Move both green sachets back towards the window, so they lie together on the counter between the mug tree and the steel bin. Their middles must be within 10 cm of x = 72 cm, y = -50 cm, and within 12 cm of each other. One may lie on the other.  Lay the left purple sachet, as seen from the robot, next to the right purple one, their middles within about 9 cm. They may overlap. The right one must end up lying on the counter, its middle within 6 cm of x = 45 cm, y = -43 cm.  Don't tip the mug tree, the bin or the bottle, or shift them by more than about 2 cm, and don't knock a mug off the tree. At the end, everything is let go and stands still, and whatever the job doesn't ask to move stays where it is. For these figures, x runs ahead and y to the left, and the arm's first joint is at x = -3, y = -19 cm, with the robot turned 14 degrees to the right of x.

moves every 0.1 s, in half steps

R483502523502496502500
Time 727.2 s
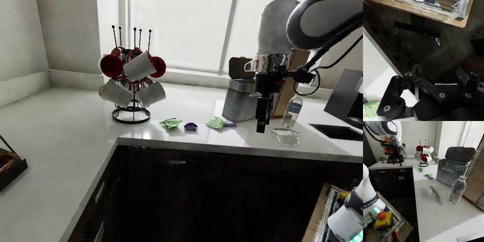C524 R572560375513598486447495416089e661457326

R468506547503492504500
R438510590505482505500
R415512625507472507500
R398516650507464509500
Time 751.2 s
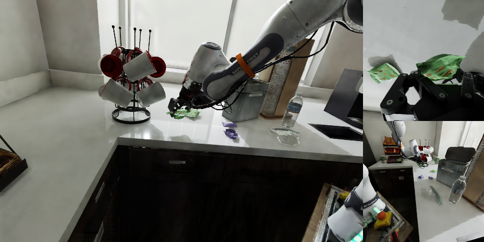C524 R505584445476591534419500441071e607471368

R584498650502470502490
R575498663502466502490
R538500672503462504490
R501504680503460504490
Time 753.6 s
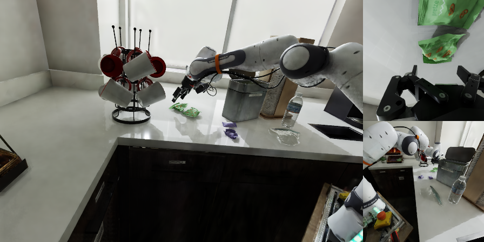C524 R501587506461589523448499414089e604511403

R590428439497530494500
R631462413497542492500
R661488395497554494500
R687498377497564496500
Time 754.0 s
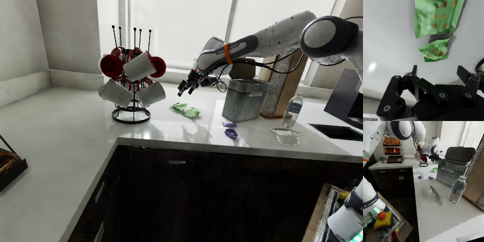C524 R510576501465589529435499424089e609492396

R704504356497570494500
R717516334493574493500
R721528321491576493500
R717528320493574495500
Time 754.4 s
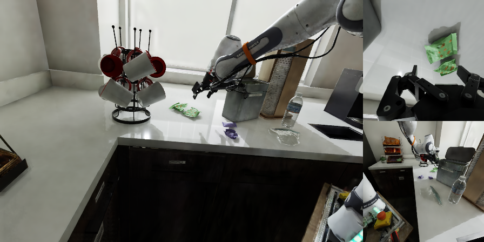C524 R537575485482590539411501455089e618471377

R707510332498570500500
R694494341501566504500
R676508362501558506500
R663528378501552506500
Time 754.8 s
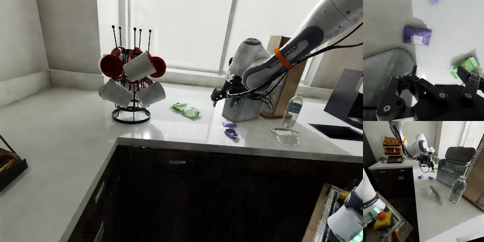C524 R564576468496590542401503486089e628460363

R614550419499536506500
R567560456499520506500
R526558486501510506500
R508556503501504506500
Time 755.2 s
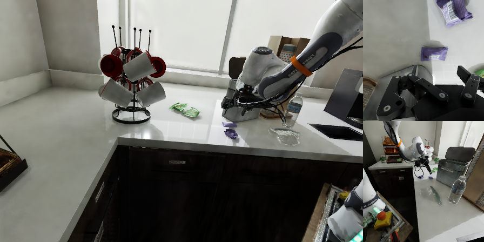C524 R575583462500591542400502497089e633458359

R503542506
R501528504
R501514504
R501504504
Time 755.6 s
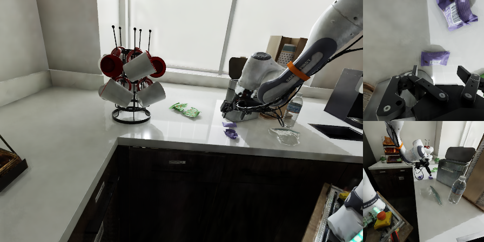C524 R575588462500591541400501497089e630460362

R501502504
R502502502
R502504502
R502504500
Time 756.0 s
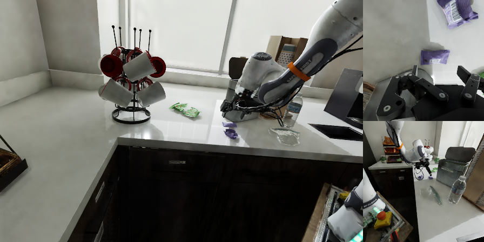C524 R575587463499591542400500498089e630460362

R502504498
R501504496
R501502496
R501500496
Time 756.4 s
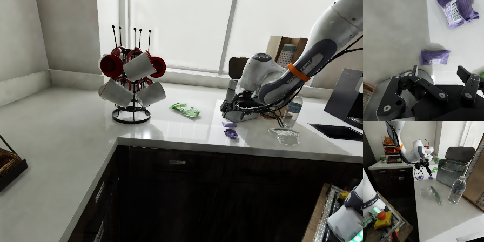C524 R575588463499591543400500498089e630460363

R501500496
R501500496
R499516508
R495532523500496500500
R494544531
R493552537
